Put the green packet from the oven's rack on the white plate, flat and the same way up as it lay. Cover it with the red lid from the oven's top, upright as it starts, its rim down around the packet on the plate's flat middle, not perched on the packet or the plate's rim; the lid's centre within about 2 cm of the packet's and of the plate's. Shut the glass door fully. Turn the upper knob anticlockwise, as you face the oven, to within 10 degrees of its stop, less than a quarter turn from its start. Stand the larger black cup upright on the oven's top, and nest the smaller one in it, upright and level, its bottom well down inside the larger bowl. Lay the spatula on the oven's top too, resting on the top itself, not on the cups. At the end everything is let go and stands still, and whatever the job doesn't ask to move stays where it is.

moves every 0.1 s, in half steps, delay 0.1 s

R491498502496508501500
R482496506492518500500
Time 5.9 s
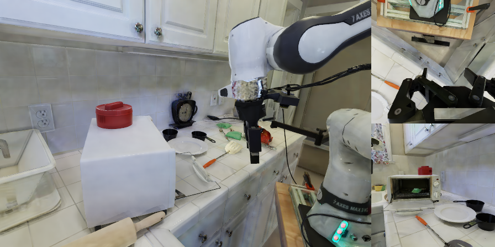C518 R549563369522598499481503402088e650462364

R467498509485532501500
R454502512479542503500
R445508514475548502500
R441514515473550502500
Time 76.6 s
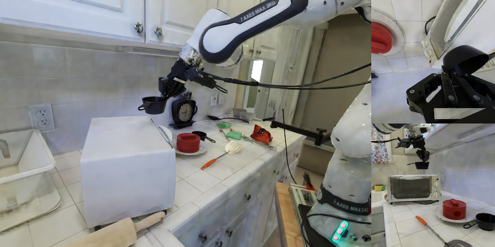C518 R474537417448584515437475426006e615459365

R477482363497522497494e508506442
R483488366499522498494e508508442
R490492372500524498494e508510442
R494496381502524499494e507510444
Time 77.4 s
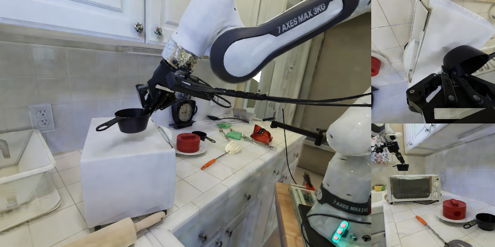C518 R470540376452585523426476437006e616461351

R499486469502514500494e504508474
R497480489501512502494e502504484
R496476501501508502494
R495476505500508502494
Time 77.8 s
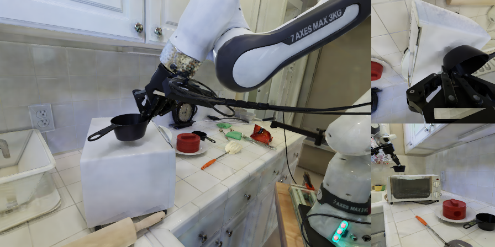C518 R470541372453584526424476439006e616462349

R495476505500506502494
R495476503500506502494
R495476503
R496478501
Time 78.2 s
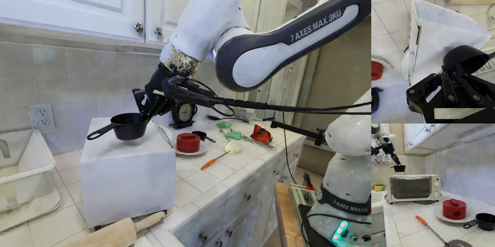C518 R470540372453584526424476440006e616462348

R498484501
R500490502
R501496502
hold
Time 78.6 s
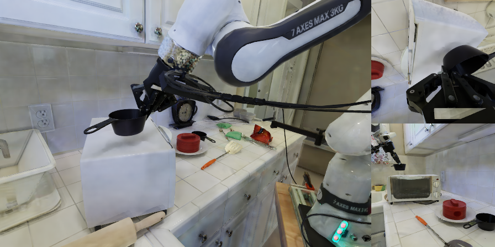C518 R469538372453584527423475441006e616462348

hold
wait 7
R500518500
R500534500
R500552498
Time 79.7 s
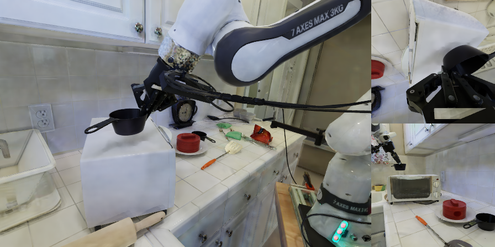C518 R470539373453584528423476441006e616462348

R497566497
R493552496
R491534496
R489516495
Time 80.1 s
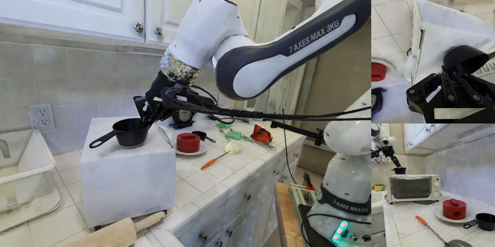C518 R471546373455584529422478441006e615462348

R487506493
R486506490
R488506491
R489506493497498503527
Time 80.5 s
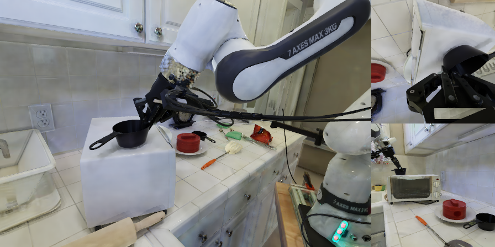C518 R470547373454584528422477441006e614462348

R493504496498498501527
R496504499498500500526
R498502500498500500517
R500500500500500500508
